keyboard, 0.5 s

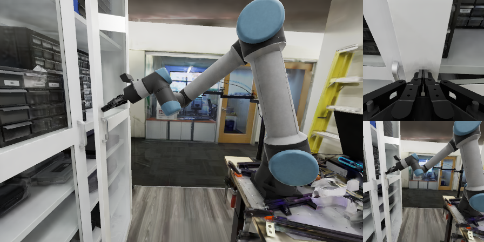R -318 90 636, -86 51 -6, -7 0 100, 1. Camera 166, 1 20 98, 100 -5 0

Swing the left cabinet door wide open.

> a9 s1 x1
